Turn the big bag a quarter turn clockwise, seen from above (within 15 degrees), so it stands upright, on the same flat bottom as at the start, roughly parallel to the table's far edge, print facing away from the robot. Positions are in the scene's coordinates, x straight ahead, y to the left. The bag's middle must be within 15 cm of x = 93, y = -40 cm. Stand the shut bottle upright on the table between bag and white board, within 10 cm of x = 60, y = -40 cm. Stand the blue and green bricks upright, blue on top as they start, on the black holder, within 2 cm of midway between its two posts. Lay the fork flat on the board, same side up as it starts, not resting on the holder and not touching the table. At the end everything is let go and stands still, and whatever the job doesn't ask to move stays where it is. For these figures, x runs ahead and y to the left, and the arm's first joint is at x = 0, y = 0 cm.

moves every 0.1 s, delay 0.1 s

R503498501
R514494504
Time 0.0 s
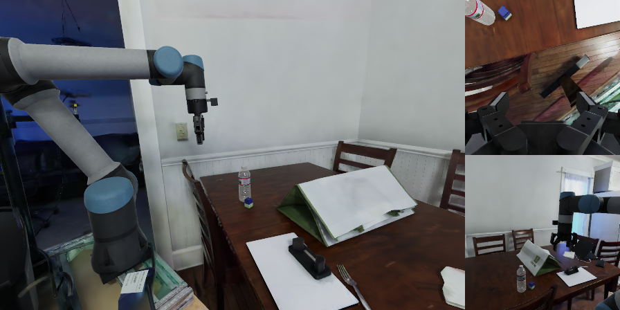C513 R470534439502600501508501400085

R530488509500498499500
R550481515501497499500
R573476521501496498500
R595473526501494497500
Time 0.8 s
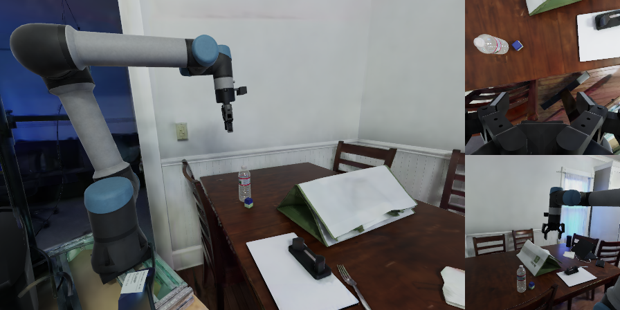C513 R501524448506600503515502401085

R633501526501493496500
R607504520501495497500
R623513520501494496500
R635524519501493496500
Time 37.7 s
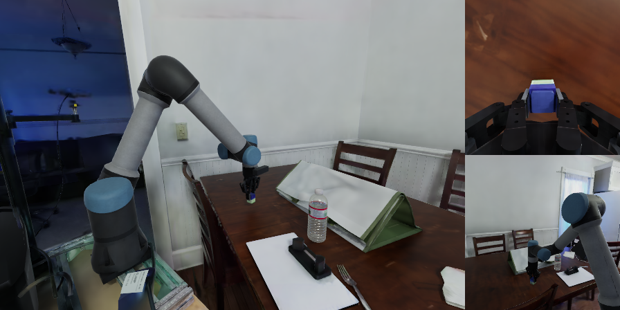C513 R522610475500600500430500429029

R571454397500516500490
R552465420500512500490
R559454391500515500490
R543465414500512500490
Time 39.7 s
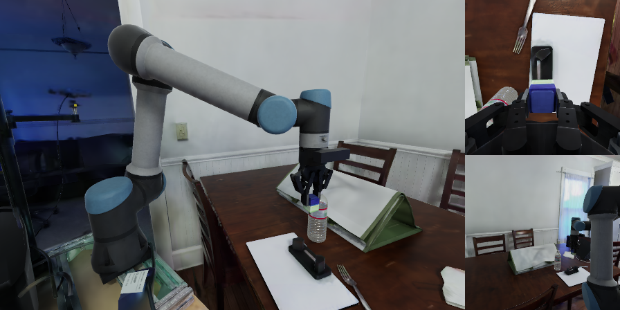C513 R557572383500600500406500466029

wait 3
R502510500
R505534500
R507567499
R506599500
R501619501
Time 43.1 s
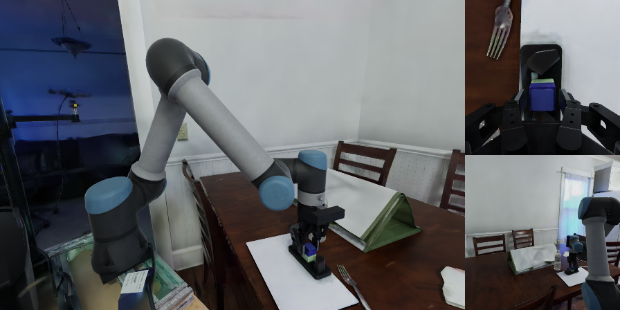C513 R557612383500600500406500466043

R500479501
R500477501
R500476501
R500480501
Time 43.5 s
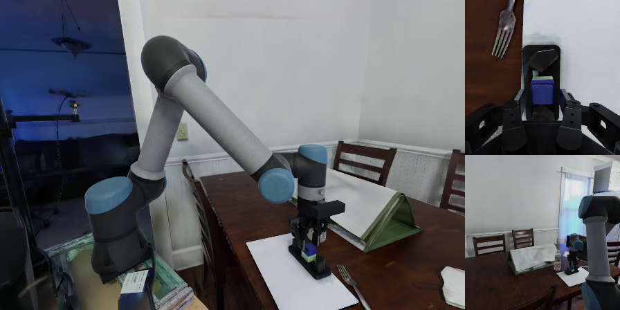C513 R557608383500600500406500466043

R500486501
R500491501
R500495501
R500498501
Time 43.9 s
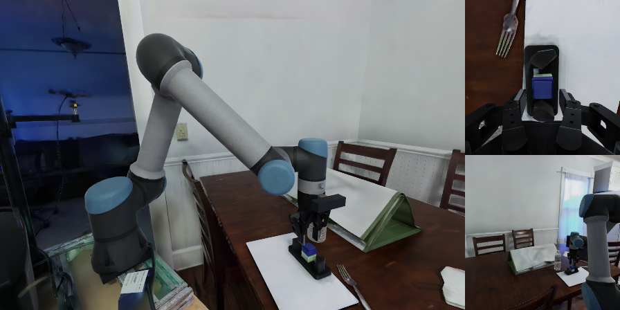C513 R557604383500600500406500466043

hold
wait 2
R515503483500506500500
R546511443500520500500
R572521401500534500500
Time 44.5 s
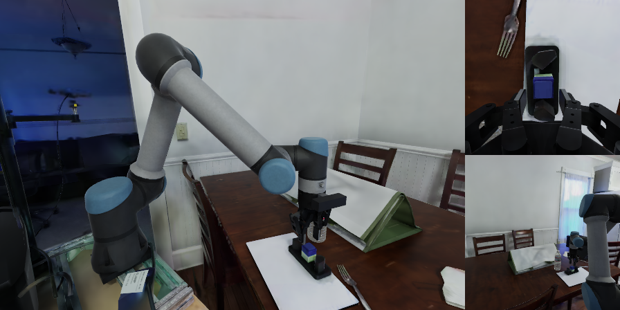C513 R558603382500600500405500468043

R564521409500531500500
R558523408500531501500
R537518436500521501500
R522514458500514501500
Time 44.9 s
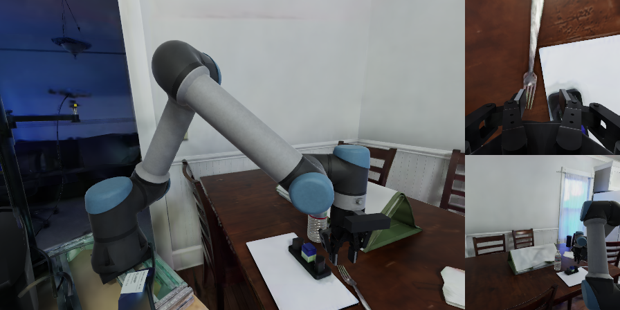C513 R574607361501600500400501492043

R511510476500508501500
R504507488500504501500
R501506494
R500505496
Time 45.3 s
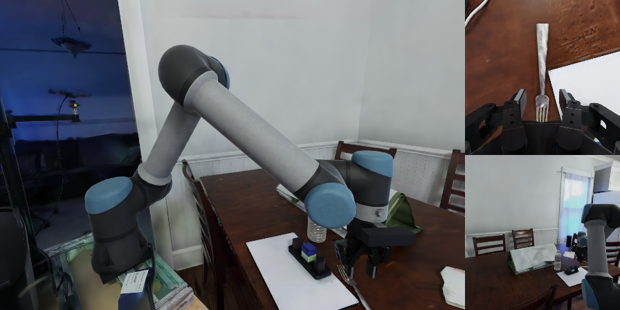C513 R579608354500600500400500501043

R499504498
R499503499
R499502500
hold
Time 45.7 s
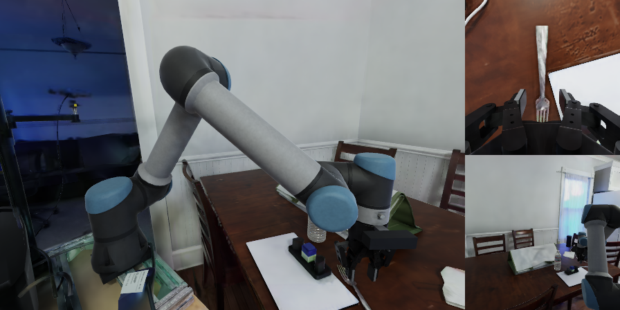C513 R579610353500600500400500502043

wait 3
R500503496
R500507491
R500510487
R500512484
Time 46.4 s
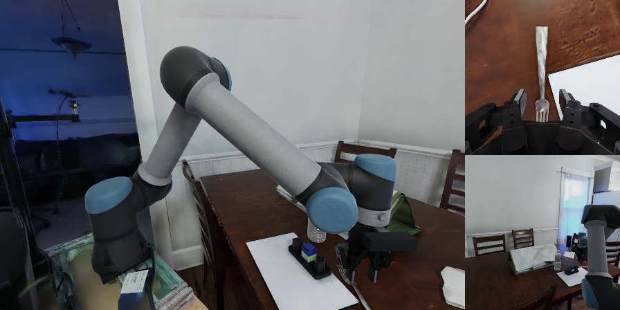C513 R578610352499600500400499502043

R501513483
R501510487
R502510487
R502509488
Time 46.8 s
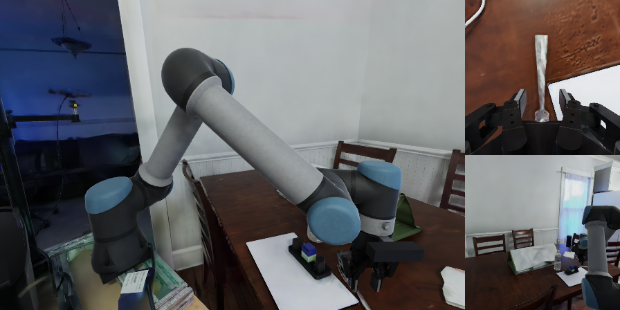C513 R578613349499600500400499502043

R502509489
R502509489
R502509490
R502508490
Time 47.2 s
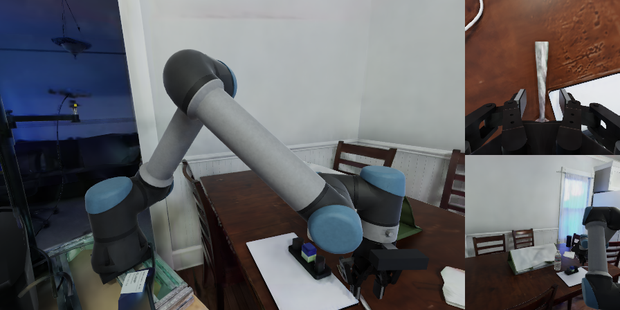C513 R578616346499600500400499502043

R502507491
R502506492
R502506494
R502506495
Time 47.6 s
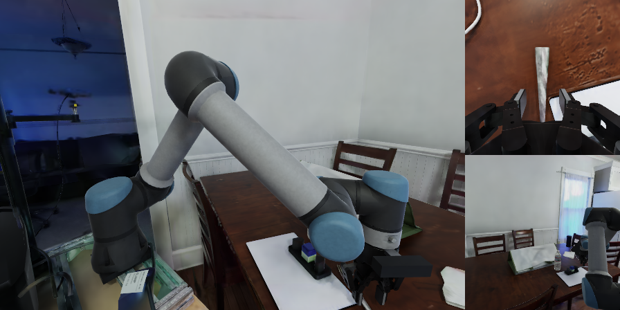C513 R579617345499600500400499502043

R502506496
R501505496
R501505497
R501504497
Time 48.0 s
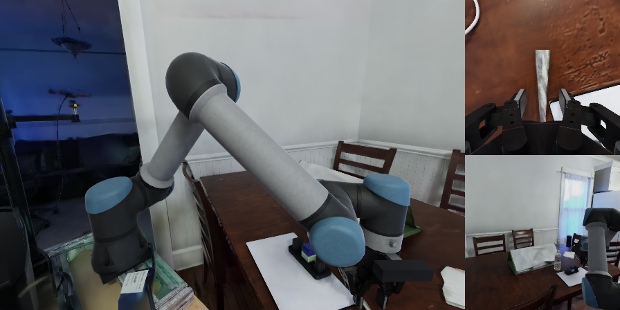C513 R579619344499600500400499502043

R501504498
R501504498
R501504498
R501504499
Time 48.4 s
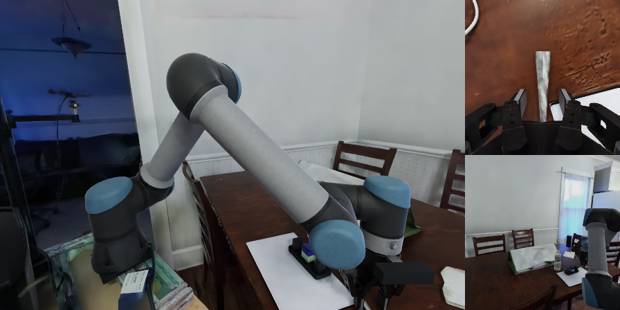C513 R579620343499600500400499502043

R501504499
R501504499
R501504499
R501504499
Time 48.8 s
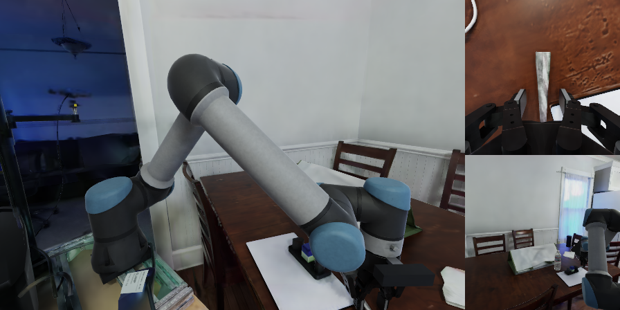C513 R579621343499600500400499502043

R501504499
R501505499
R501504499
R501503499
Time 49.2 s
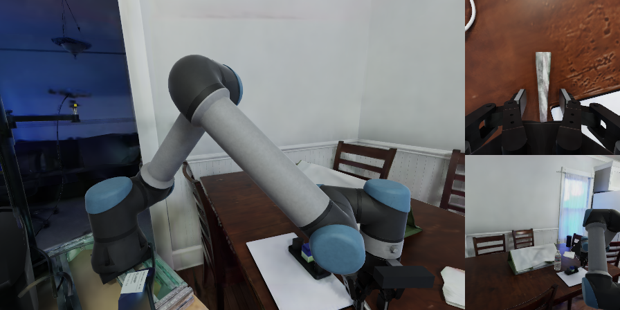C513 R579622343499600500400499502043

R500502499
hold
hold
hold
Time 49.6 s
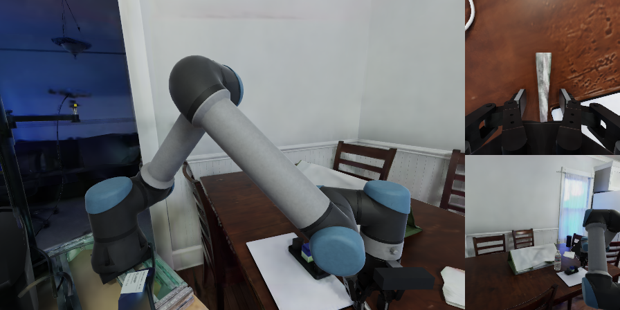C513 R579623343500600500400500502043

hold
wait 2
R500500501501500500460
R500500500501500500460
R500500500500500500460
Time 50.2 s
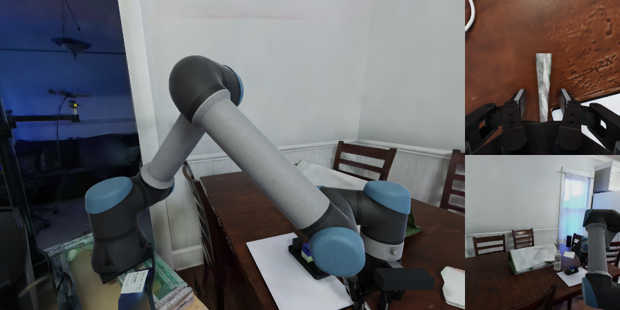C513 R579623343500600500400500502043

hold
R500500500500500500466
R500500500500500500480
R500500501500500500486
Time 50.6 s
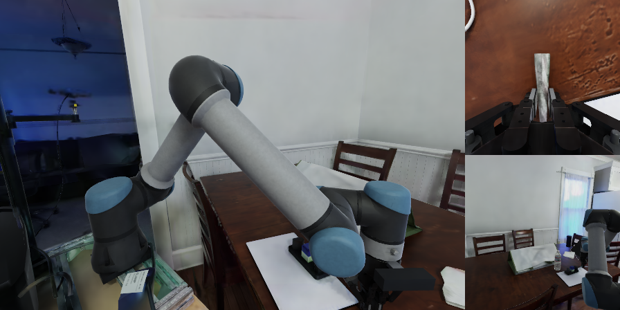C513 R579623343500600500400500502014

R500500501500500500486
R500494501500500500486
R500488501
R500482500
R501477500
R501473500
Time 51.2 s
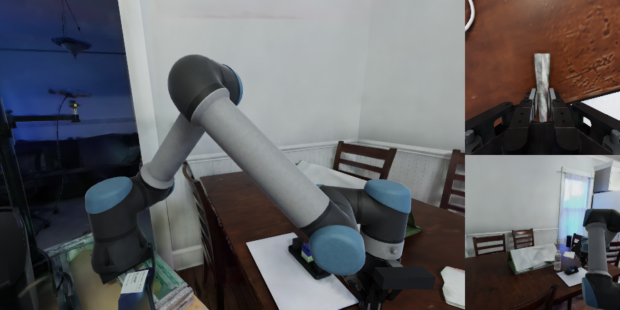C513 R579621343499600500400499502014

R502471500
R502474499
R503474499
R503473499
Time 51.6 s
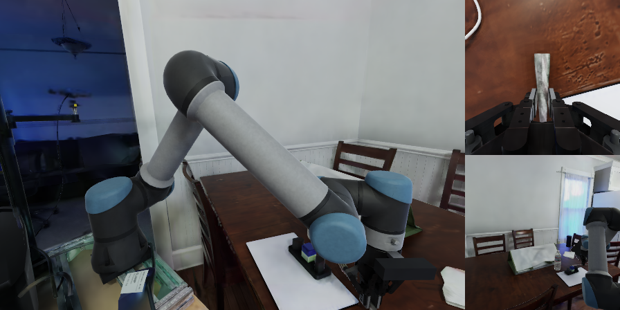C513 R578616343499600500400499502014

R503472499
R503470499
R503469499
R503469499
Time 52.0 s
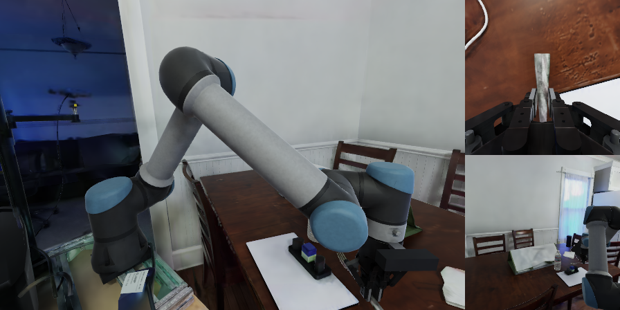C513 R578611343499600500400499502014

R503473499
R503479499
R503485499
R503489499
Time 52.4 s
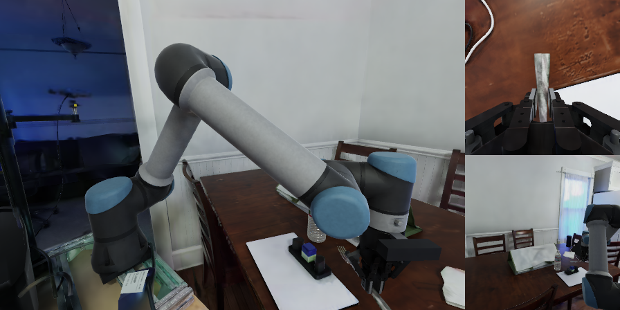C513 R578606343499600500400499502014

R503491499
R502493499
R502495500
R501498500
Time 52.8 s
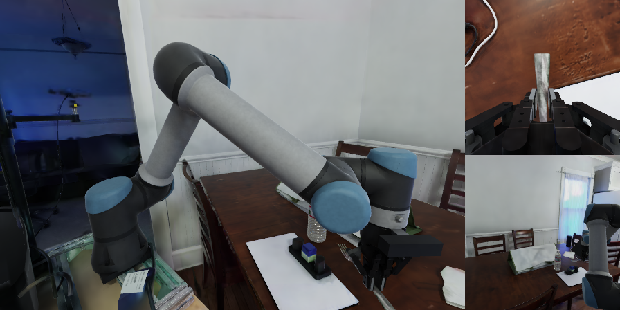C513 R579604343499600500400499502014

hold
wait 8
R494501503500499500490
R480500510500496500490
R459498520500492500490
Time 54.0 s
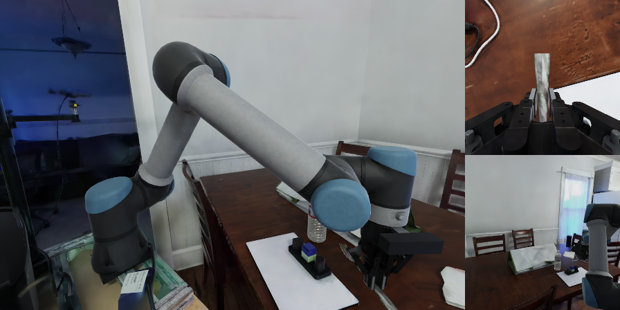C513 R579604343500600500400500502014

R436496531500487500490
R415495540500484500490
R401497547500481500490
R397498548500481500490
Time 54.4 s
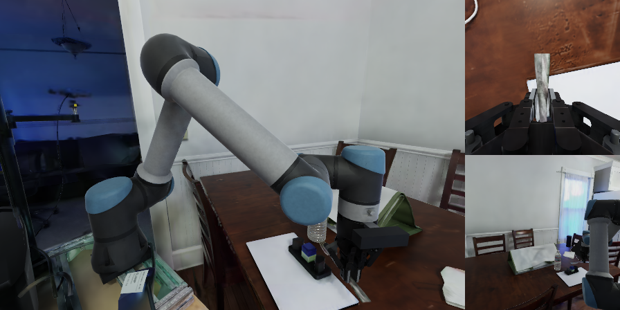C513 R565604349500600500400500493014

R403500545500483500490
R422501536500486500490
R447501525500491499490
R469500515500494499490
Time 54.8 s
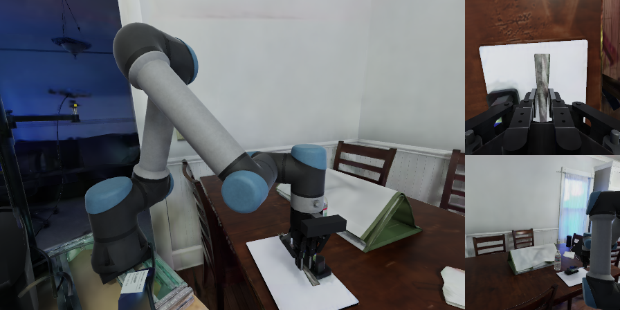C513 R542604359499600500402499479014

R484499508500497499490
R493499504
R497498502
R499498501
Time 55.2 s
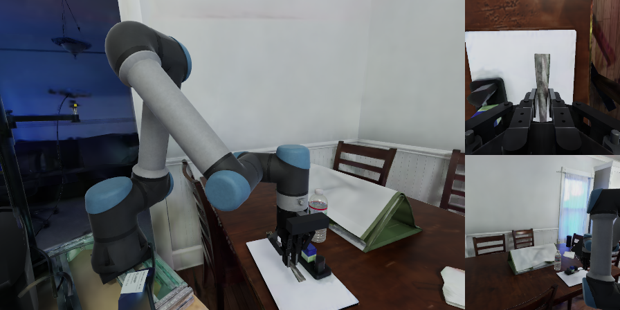C513 R537604362500600500403500475014

hold
hold
hold
hold
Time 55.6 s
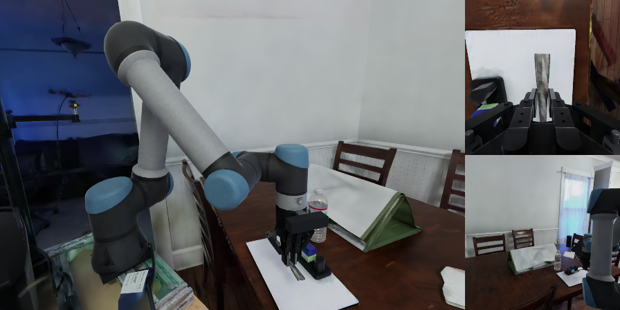C513 R536604362500600500403500475014

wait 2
R501518499
R501549499
R500565499
R499558500
R498542500
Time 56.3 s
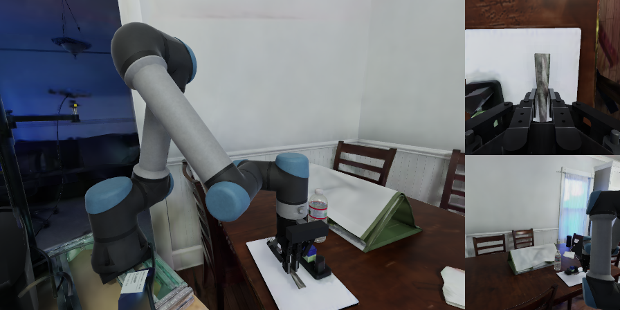C513 R537611362501600500403501475014

R498525500
R498514500
R498507500
R499502500
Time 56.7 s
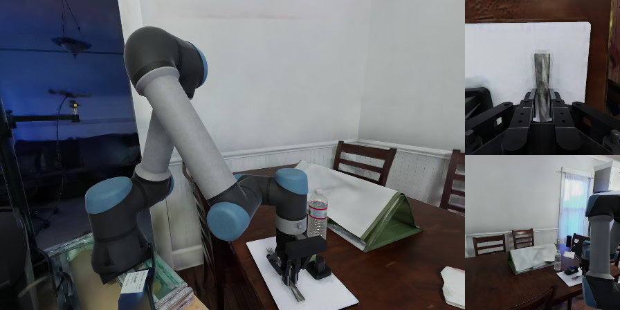C513 R537619362501600500403501475014

hold
R500496499
R500496500
R500496500
R500496500
R500496500
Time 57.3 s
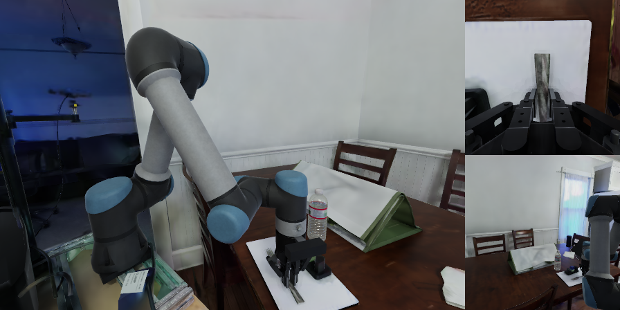C513 R536621362500600500403500475014

R501497499
R501497499
R501498499
R502498499
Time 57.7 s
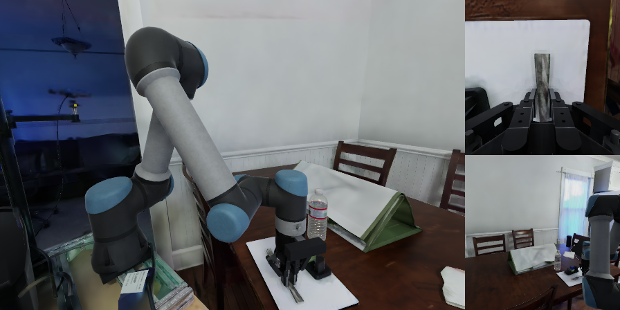C513 R536620362500600500403500475014

hold
hold
R501500500500500500540
R500500500500500500540
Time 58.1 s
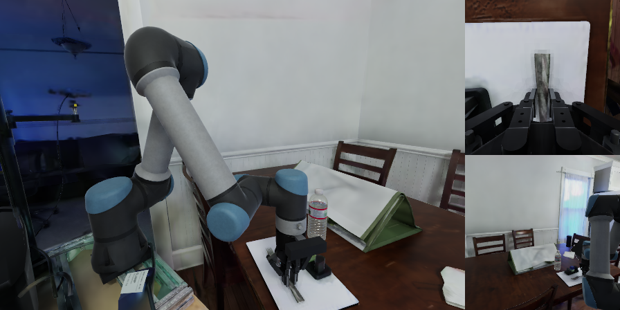C513 R536620362500600500403500475014

R500501500500500500540
R499501500500500500540
R499495500500500500536
R499489500500500500522
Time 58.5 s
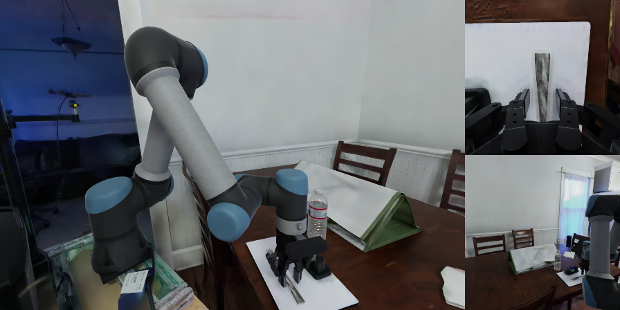C513 R537620362500600500403500475041

R499483500500500500508
R499479500
R500482500
R500481500
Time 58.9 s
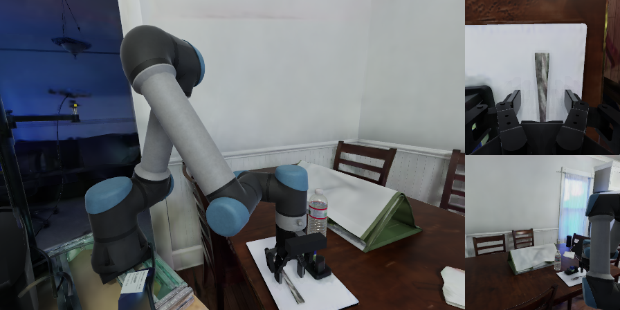C513 R536616362500600500403500475056

R500480500
R500478500
R500476500
R500480500
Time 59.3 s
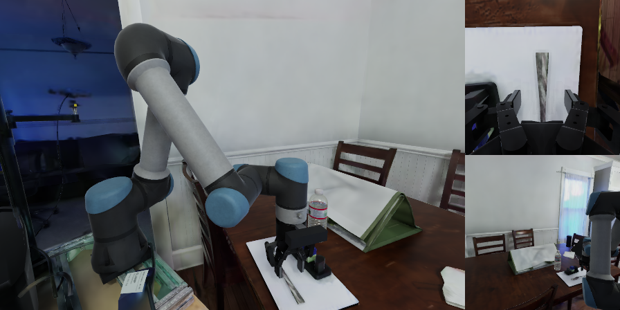C513 R536612362500600500403500475056

R500486500
R500491500
R500495500
R500498500
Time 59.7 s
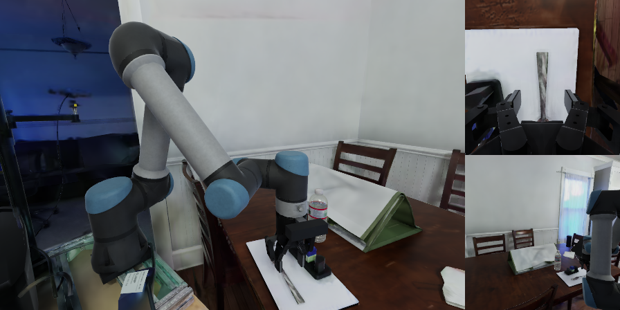C513 R536608362500600500403500475056

hold
hold
hold
hold
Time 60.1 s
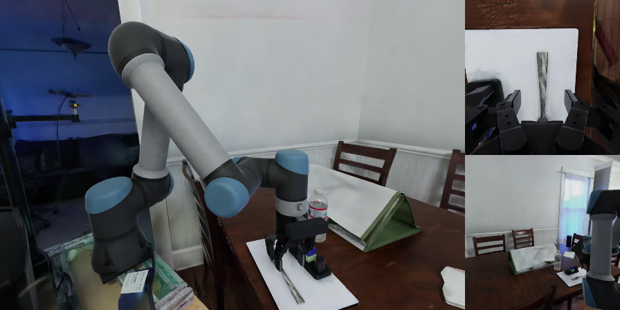C513 R536607362500600500403500475056

hold
hold
hold
hold
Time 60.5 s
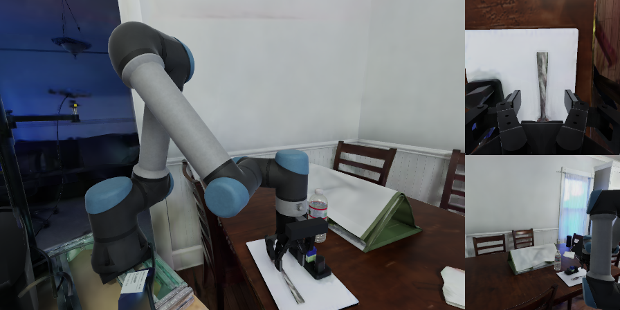C513 R536607362500600500403500475056

hold
hold
hold
hold
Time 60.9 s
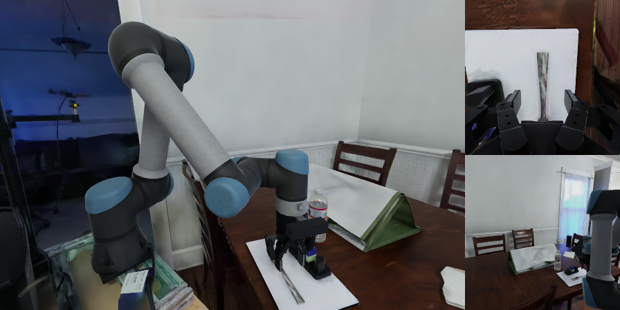C513 R537607362501600500403501475056

hold
hold
hold
hold
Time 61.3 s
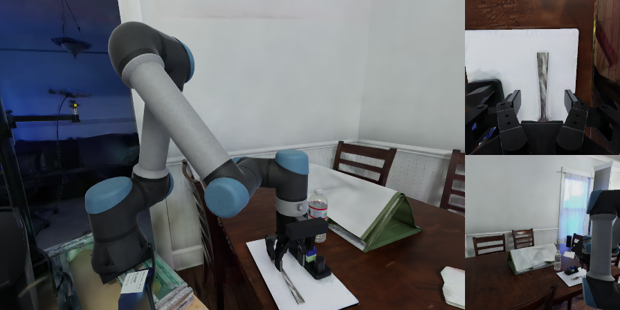C513 R537607362501600500403501475056

done
